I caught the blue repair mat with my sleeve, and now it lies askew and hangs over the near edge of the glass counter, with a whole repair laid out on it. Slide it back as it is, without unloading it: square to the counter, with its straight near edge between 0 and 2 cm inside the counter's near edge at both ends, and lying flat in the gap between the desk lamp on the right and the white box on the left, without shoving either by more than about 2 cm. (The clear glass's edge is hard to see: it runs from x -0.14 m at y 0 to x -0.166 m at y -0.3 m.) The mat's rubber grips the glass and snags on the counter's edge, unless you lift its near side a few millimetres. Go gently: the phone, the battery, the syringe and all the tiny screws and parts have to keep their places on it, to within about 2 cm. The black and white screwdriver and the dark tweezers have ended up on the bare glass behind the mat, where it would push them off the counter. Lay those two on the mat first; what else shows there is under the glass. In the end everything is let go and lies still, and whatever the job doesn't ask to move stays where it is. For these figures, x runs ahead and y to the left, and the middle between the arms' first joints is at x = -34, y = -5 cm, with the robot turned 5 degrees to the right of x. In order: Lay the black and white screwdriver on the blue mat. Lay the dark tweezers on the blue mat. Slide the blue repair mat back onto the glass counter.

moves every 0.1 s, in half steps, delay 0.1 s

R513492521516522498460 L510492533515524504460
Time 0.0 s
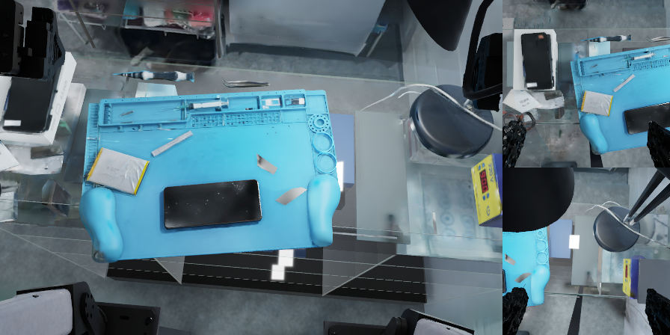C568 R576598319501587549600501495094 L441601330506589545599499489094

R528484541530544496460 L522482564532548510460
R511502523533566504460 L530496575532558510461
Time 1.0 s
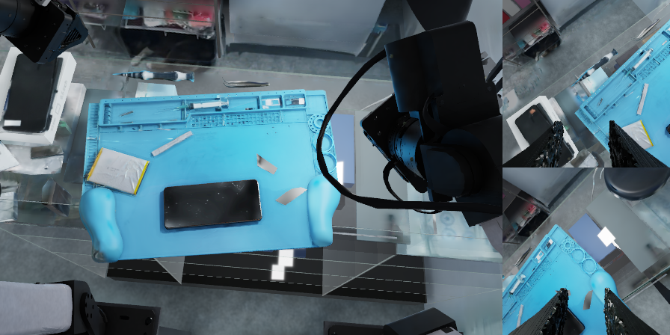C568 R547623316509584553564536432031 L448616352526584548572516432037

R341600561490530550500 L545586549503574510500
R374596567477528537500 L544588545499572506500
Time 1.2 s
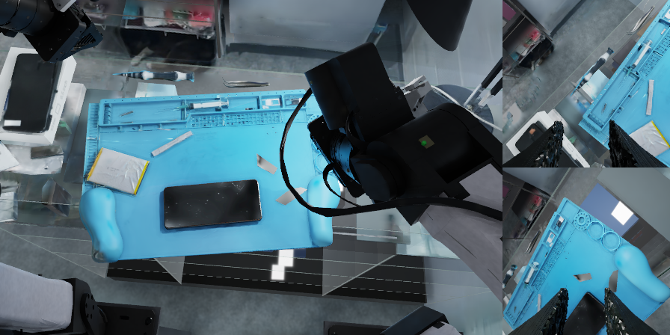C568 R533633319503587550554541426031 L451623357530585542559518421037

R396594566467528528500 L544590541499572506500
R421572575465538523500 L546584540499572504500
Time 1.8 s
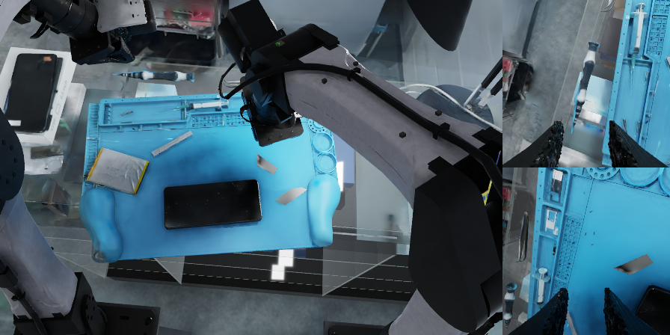C568 R512655340499596527524527407031 L457648367538590521515516402037

R481550567460550503500 L539568517489542495500
R491542554466536500500 L533556506487534496500
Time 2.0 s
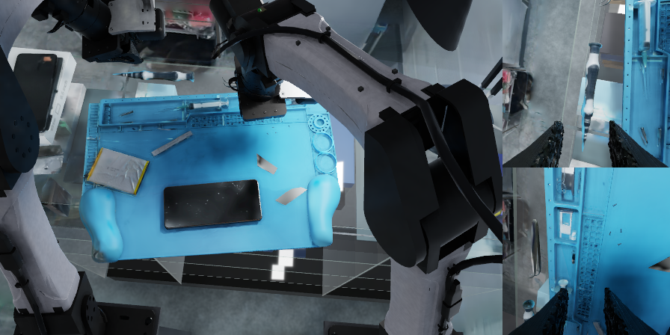C568 R509659350499598521511521403031 L459655371539591516504516401037

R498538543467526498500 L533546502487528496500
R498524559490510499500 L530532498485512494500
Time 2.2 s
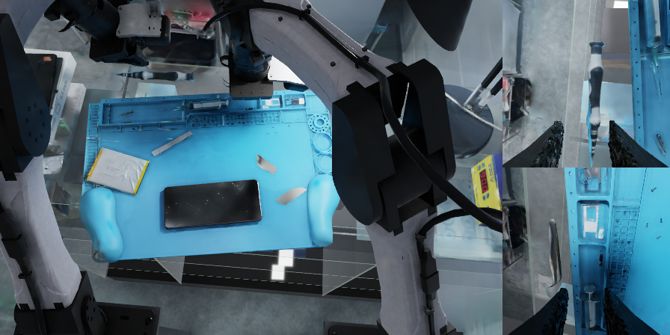C568 R506662358498598518502518402031 L461660374539591512497515401037

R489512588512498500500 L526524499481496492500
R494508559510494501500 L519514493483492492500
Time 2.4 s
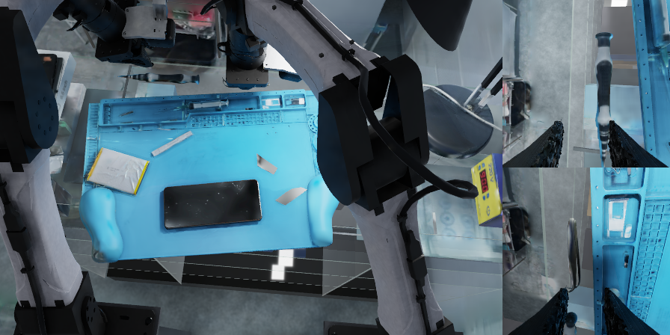C568 R504664365497598518499518402031 L462662375539591511494514401037

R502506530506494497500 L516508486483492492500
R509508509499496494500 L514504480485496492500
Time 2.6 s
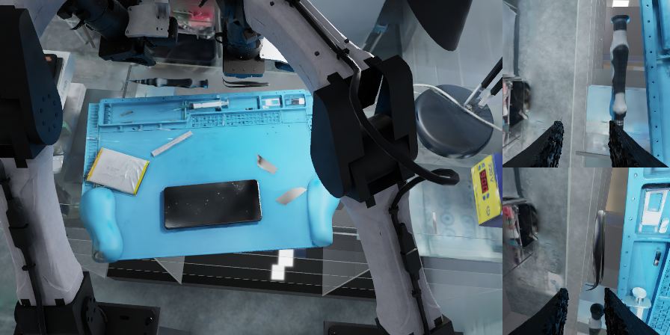C568 R503664370496597522500522402031 L463663376539591511495513401037

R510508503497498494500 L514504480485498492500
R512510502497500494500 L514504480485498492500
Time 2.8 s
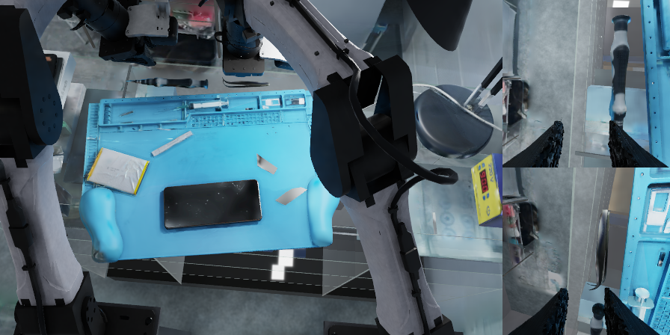C568 R503663370495597523501523403031 L463663376539591511496513401037

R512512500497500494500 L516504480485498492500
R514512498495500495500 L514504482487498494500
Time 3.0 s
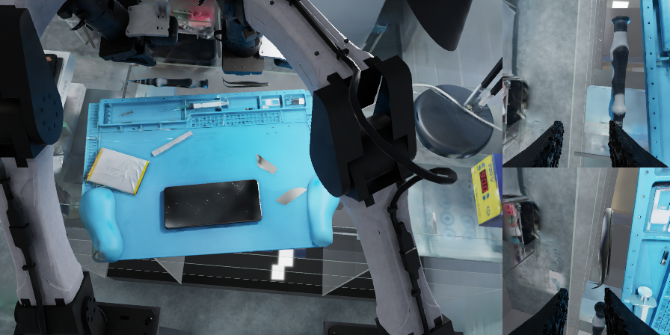C568 R503663371495597523501523403031 L463663376540591510497512401037

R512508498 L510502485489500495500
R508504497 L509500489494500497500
